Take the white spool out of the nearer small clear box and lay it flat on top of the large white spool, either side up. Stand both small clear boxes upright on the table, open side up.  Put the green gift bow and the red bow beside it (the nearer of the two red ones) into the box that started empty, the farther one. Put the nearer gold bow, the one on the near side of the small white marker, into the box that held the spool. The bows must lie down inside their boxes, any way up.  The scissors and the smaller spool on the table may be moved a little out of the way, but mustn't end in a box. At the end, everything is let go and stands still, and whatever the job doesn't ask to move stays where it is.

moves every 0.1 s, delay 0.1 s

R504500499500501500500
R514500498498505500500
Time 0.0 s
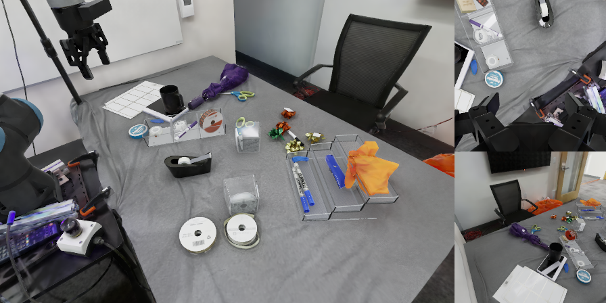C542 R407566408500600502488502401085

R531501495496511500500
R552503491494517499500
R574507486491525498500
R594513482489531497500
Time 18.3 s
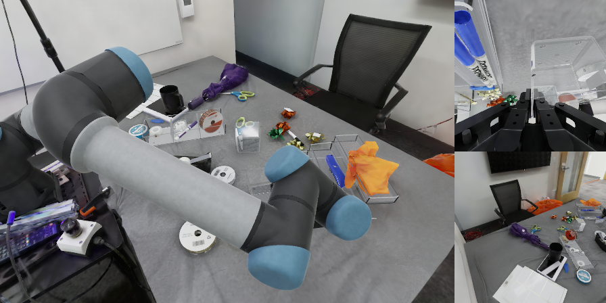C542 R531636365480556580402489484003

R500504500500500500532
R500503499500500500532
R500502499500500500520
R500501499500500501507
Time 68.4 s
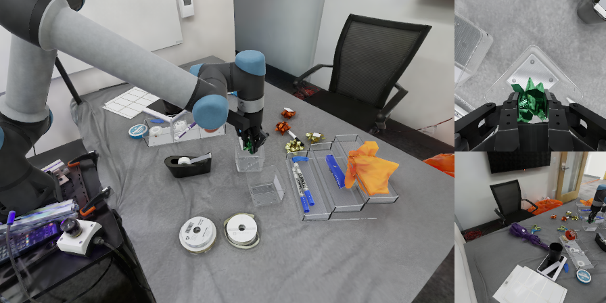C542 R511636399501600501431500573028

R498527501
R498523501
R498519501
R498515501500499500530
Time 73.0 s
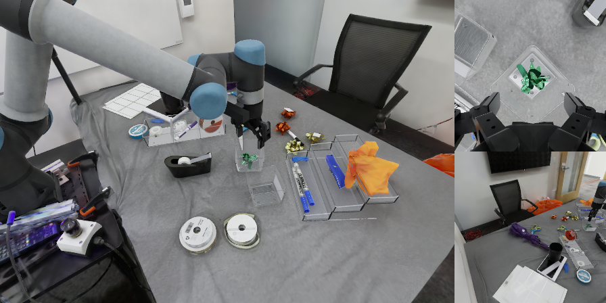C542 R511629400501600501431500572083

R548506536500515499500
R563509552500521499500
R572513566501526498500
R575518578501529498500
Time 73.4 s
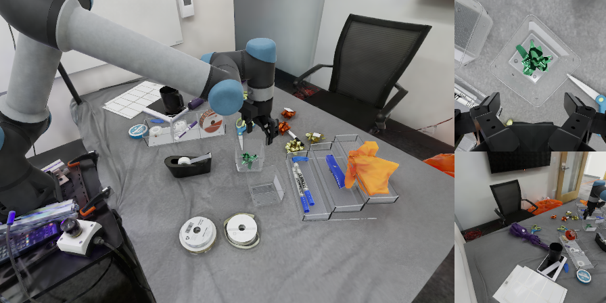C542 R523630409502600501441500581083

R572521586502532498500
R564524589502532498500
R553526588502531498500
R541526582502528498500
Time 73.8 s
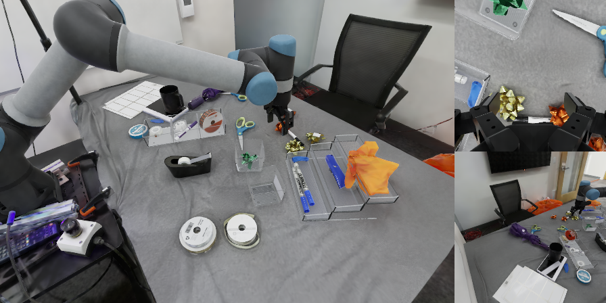C542 R541635429504600501464500593083

R529523570502524499500
R519518554502518499500
R511512535502512500500
R506508521501507500500
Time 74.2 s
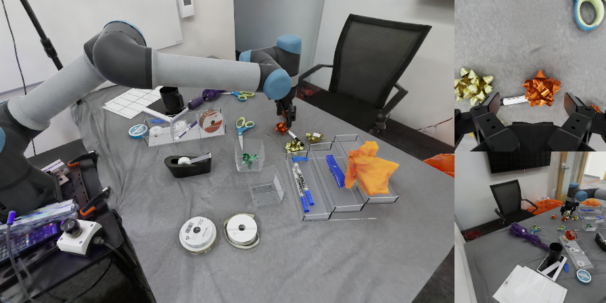C542 R548640444505600502482499598083

R503504511501503500500
R501502506
R500501504
R500501502
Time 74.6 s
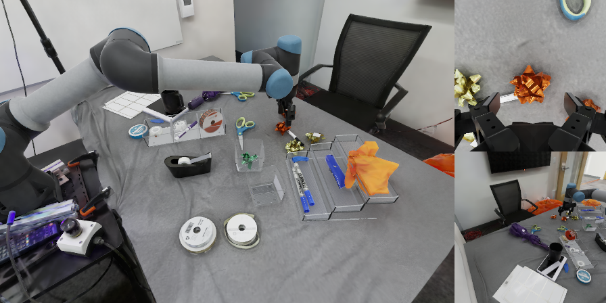C542 R549641447505600502485499599083

hold
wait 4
R500501499499495500500
R500501498499490500500
R500502497499486500500
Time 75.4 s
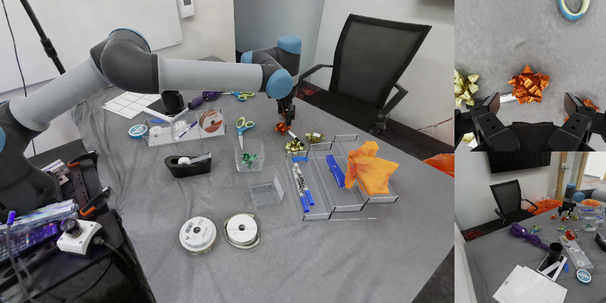C542 R549641447505600502483499599083

R500502496499482499500
R500508496499486499493
R500514497499490500493
R501517497500494500493
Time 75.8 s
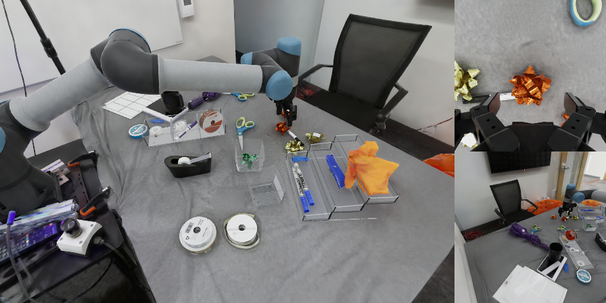C542 R548643447505600502471499596083

R501521497
R500522497
R500520497
R500517497
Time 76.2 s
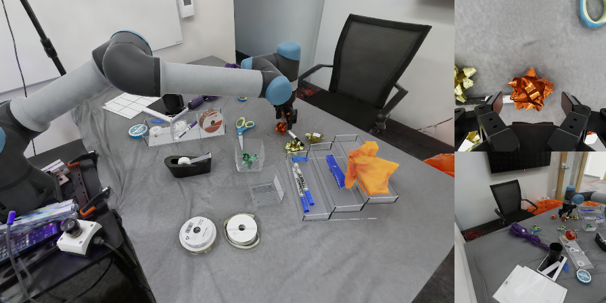C542 R548648447505600503468499595076

R500512497500500500460
R500508497499501500460
R500505497499501500460
R500504497
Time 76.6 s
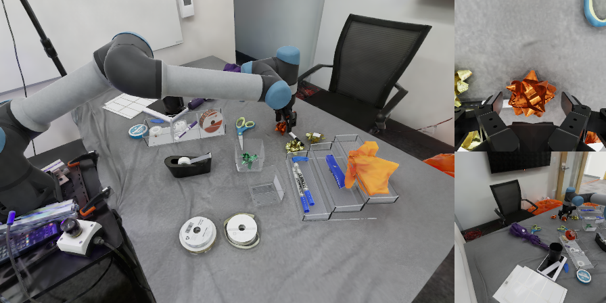C542 R548650447505600502468499595063

R500503498500500500460
R500502498500500500460
R500502499500500500463
R500501499500500500464
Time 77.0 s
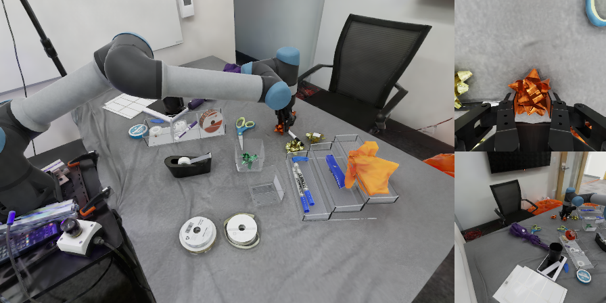C542 R548650446505600502468500595025

R500501499500500500475
R500500499500500500477
R500500499500500500477
R500500499500500500477
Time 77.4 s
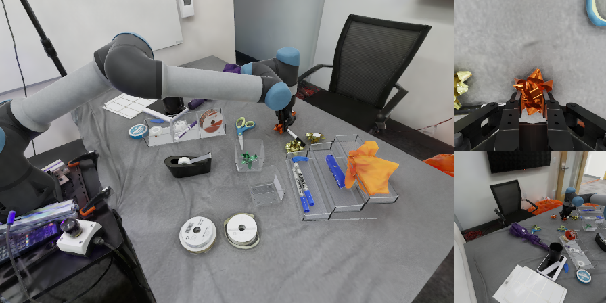C542 R549650446506600502468500595022

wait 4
R500494499
R500488499
R500482499
R500476499
R501473500
R502470500
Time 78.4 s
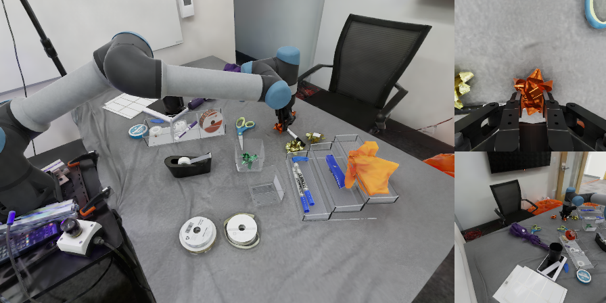C542 R548648446505600502468499595022

R502468500
R502467500
R502466500
R503467501
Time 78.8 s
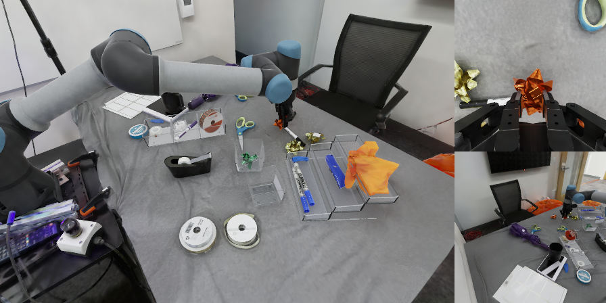C542 R548643446504600502468499595022

R503473501
R503479501
R503484501
R502487501
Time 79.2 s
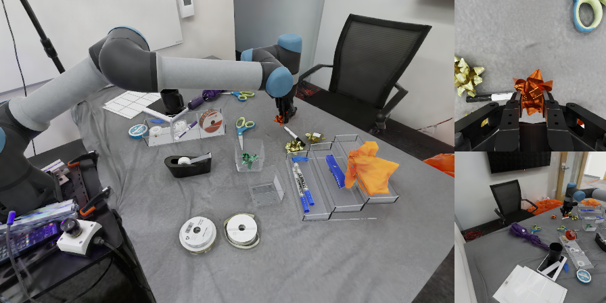C542 R548639446504600502468499595022

R502488501
R502489501
R502490501
R502492500
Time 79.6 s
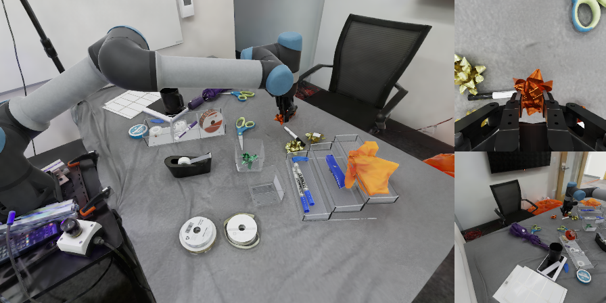C542 R548638446505600502468500595022

R501495500
hold
hold
R500502500
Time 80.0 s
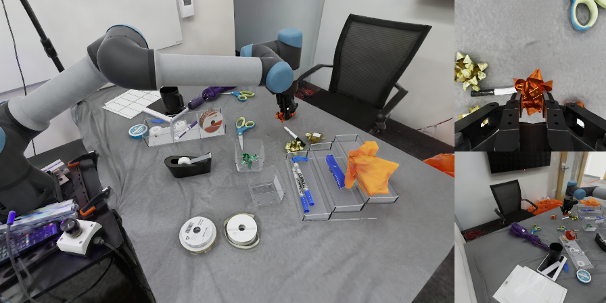C542 R549636446506600502468500595022

R500503500
R499503500
R499503500
R499503500
R499503500
R499503500
R499503500
R499501497
R496497487500497501490
R491491473499493501490
R484483456499489501490
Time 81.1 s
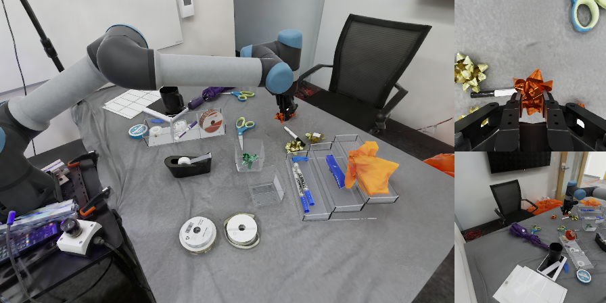C542 R548637444505600502467500594022

R474476440499485501490
R463472426498481501490
R451471417498479501490
R439471414498477501490
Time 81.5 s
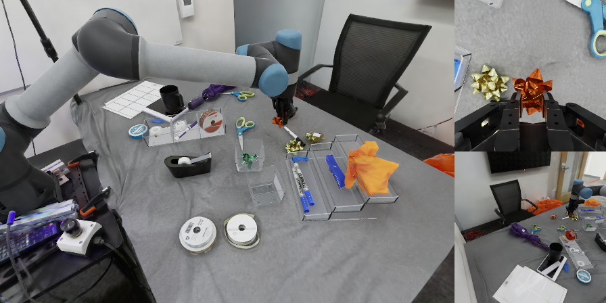C542 R539631427503600501453500588022

R430474415499477502490
R424477420499478502490
R425481430499480502490
R432486443500483501490
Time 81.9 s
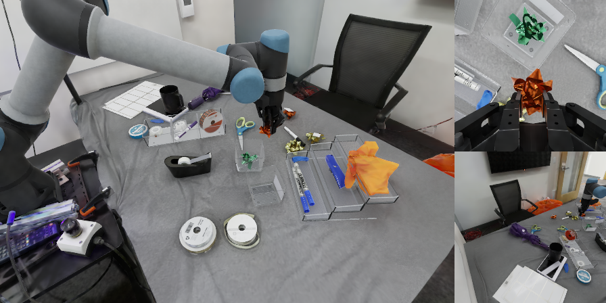C542 R524627410501600501439500579022

R447489458500487501490
R465493473500492500490
R479494484500495500490
R490495492
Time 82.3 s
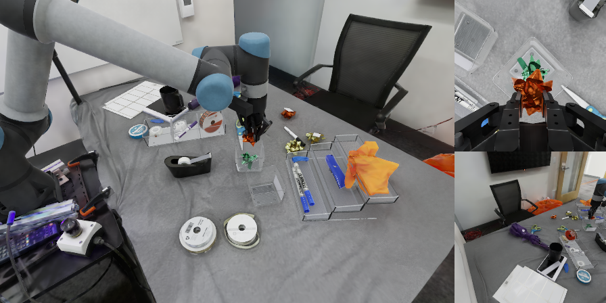C542 R511625400500600501431499572022

R496496496
R499496498
R500496499
R500497499
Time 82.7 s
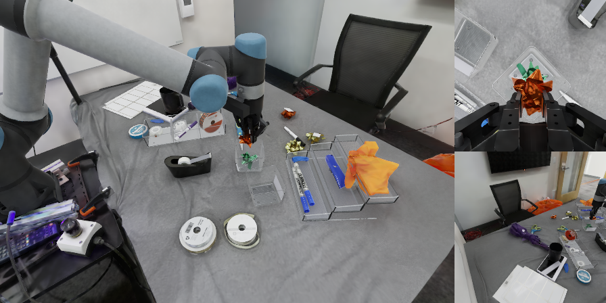C542 R511624400500600501430500572022

R500497499
R500499500
hold
hold
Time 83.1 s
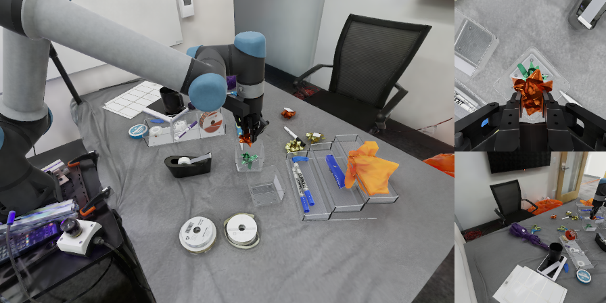C542 R511624400500600501430500572022

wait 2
R500507500
R500513500
R500519500
R500524501
R500526501
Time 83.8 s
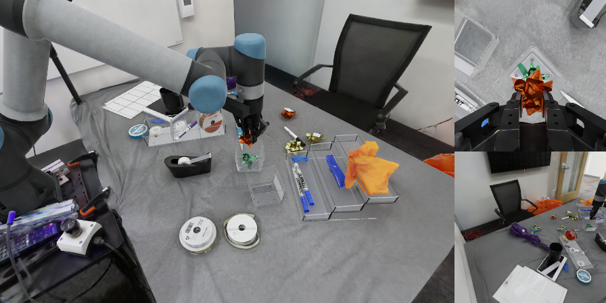C542 R511627400501600501430500572022

R499523501
R499524501
R499525501
R499527501500501501490
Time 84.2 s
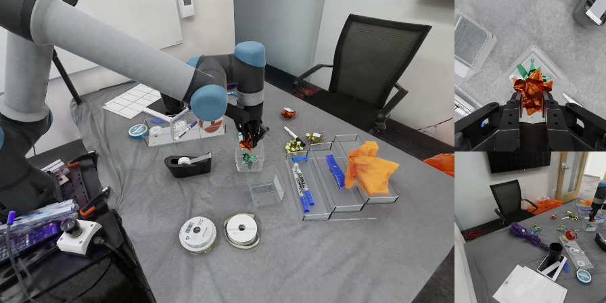C542 R511631400501600501430500572022

R499528501
R498529501
R498525501
R498521501
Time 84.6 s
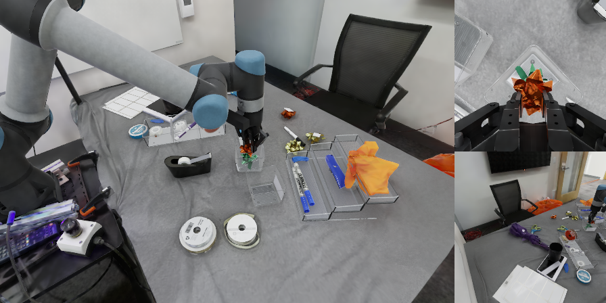C542 R511636400501600501431500572022

R498517501
R499513501500500501536
R499510501500500501536
R499508501500500501536
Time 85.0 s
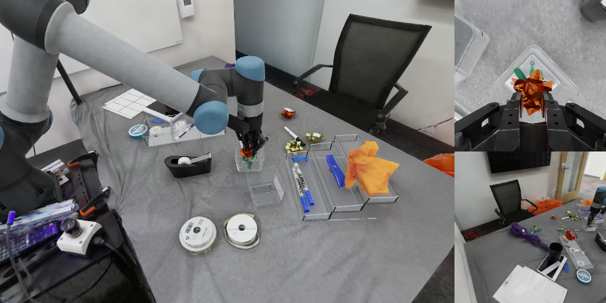C542 R511639400501600501431500572026

R499506501500500500536
R499505501500500500528
R499504501500500500515
R499503501
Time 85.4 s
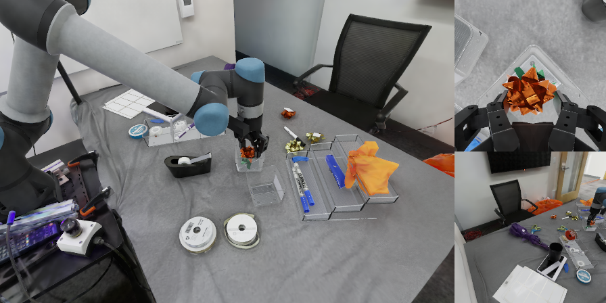C542 R511640400501600501431500573057

R499502501
hold
hold
hold
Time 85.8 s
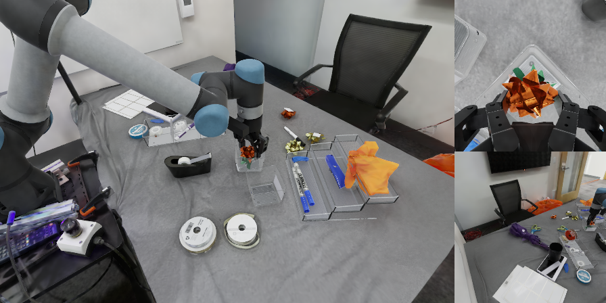C542 R511641400501600501431500573058

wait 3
R500493500500500500508
R500487500500500500508
R500481500500500500508
R501476500500500500508
R502474500
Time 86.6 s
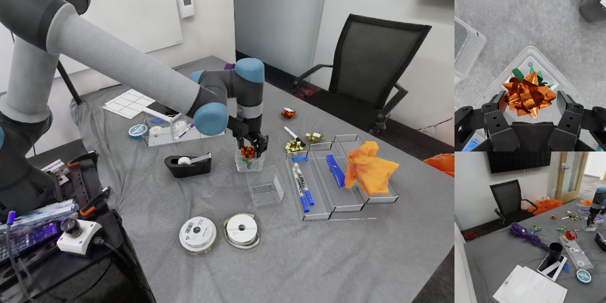C542 R510639400500600501431499573066

R502472500500500499517
R502472500500500499517
R502471500500500499517
R503470500500500499517
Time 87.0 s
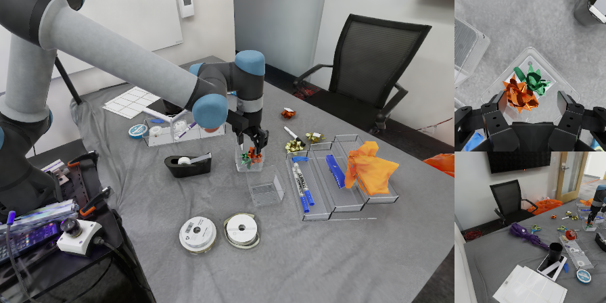C542 R510633400499600501431499573080

R503471500500500499505
R503477500
R503482500
R502487500
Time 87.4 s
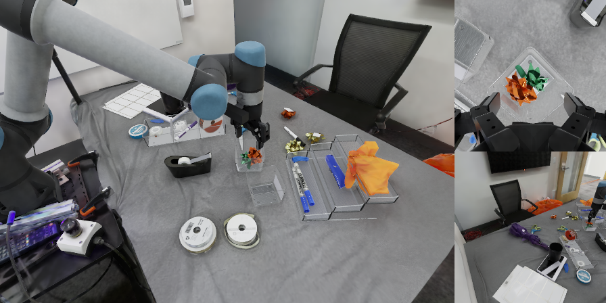C542 R510629400499600501431499573083

R502491500
R502493500
R502493500
R502494500
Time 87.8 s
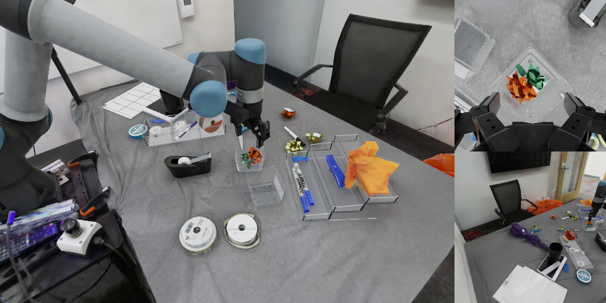C542 R510627400500600501431499573083

R502496500
R501498500
R501499500
hold
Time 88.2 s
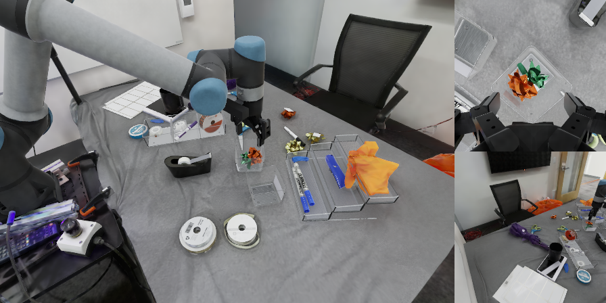C542 R511626400501600501431500573083

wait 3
R503502501500499500500
R513503503500496500500
R528505507500492500500
R545509512500487501500
R559513518500482501500
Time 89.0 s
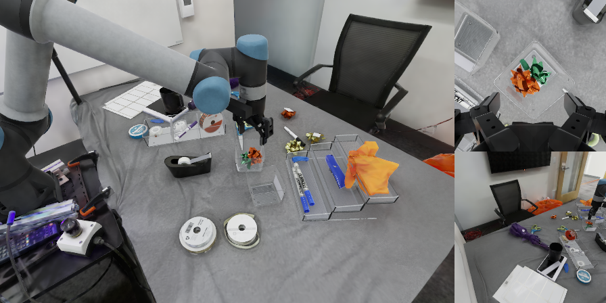C542 R517626401501600501427500569083

R570517523500477501500
R575522527500474501500
R575526529500473501500
R571529530500472501500
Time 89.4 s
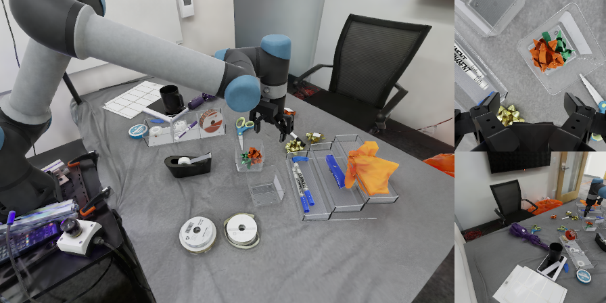C542 R532629406501600501416500555083

R563530530500473500500
R553530527500476500500
R541527524500479500500
R529523518500485501500
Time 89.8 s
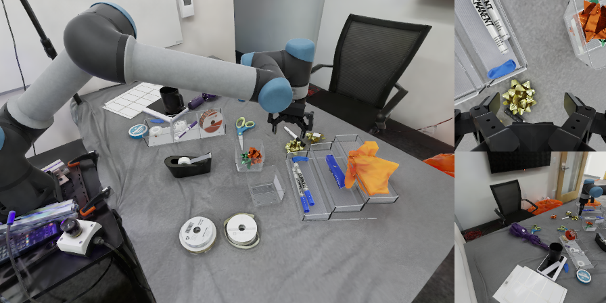C542 R548635413501600501406501534083

R517517512500490501500
R509513507500494501500
R504509504500497501500
R501508502
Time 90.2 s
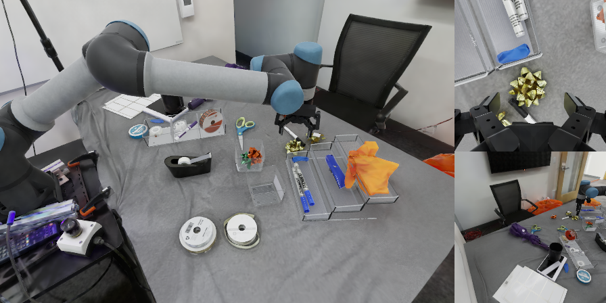C542 R552637415501600501404500528083

R500507501
R499506500
R499505500
R499504500
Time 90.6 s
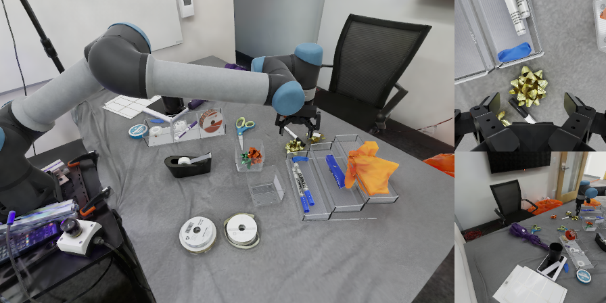C542 R552638416500600501404500528083

R500502500
hold
hold
hold
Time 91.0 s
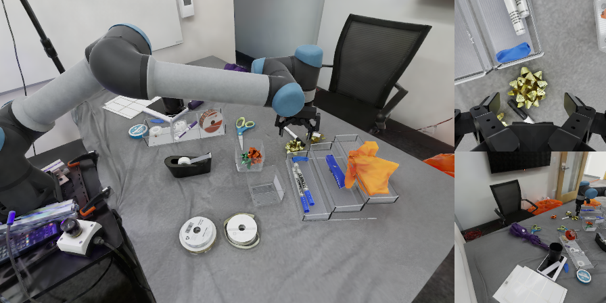C542 R552639416500600501404500527083

hold
R502502501500507500500
R504505503500515500500
R506508504500522500500
R507510506500527500500
R506514505500522500500
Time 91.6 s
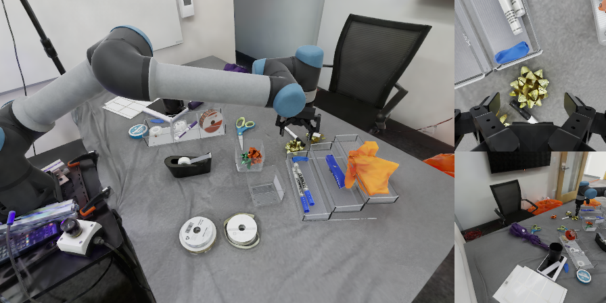C542 R553640416500600501408500539083

R504518503500515500500
R502521502500509500500
R501523501500504500500
R501522501
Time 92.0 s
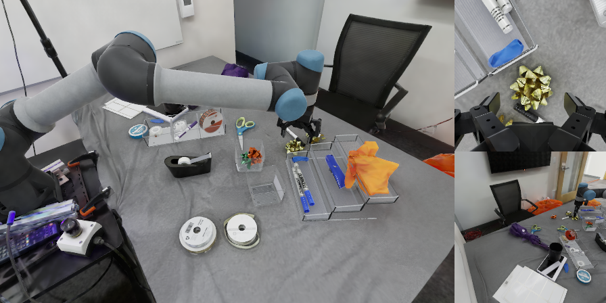C542 R554644417500600501414500551083

R500520501
R499518500
R499513500500501500460
R499509500500500500460
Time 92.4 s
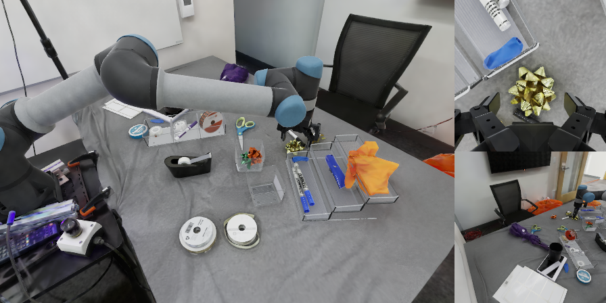C542 R554649417500600501414500551083

R499506500500500500460
R499504500
R499503500500500500460
R499503500500500500460
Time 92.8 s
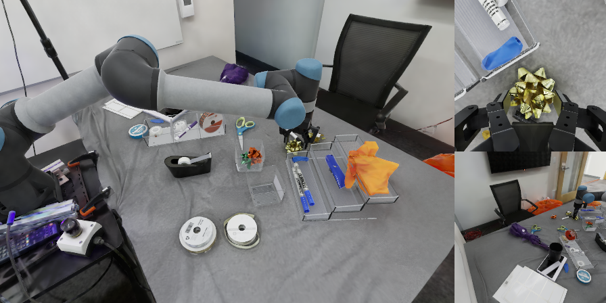C542 R554649417500600501414500551044

R499503500500500500460
R499502500500500500460
R499501500500500500468
R499500500500500500474
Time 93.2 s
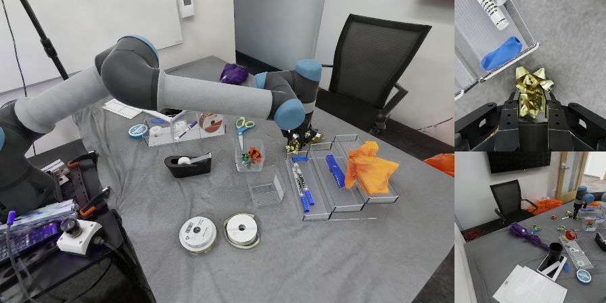C542 R554650417501600501414500551026

R499500500500500500474
R499500500500500501474
hold
hold
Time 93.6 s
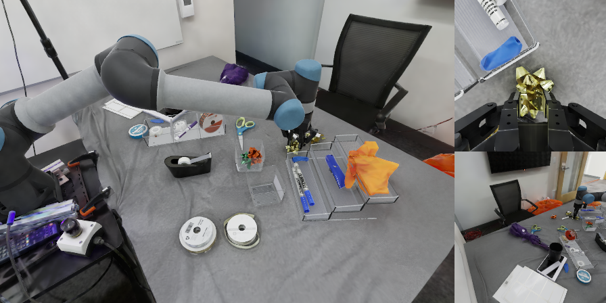C542 R554650417501600501414500551026

hold
hold
R500494500
R500488500
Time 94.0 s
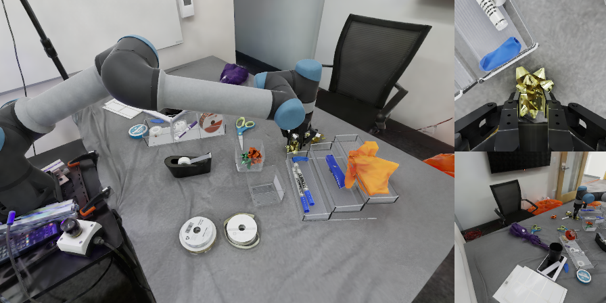C542 R554650417500600501414499551026

R501482500
R501477500
R502475500
R503471500
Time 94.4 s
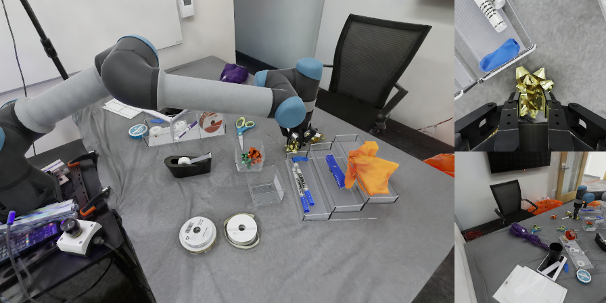C542 R553648417498600501414498551026

R503469500
R503467500
R503466500
R503468500
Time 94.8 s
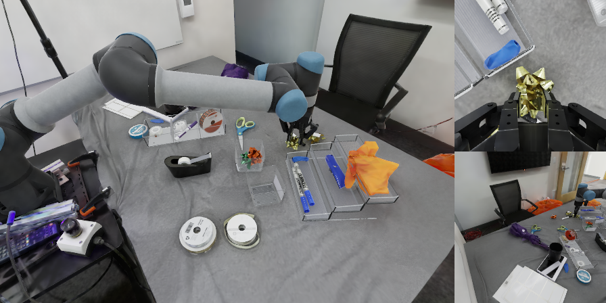C542 R553643417498600501414498551026

R503474500
R504479500
R504484500
R504487500
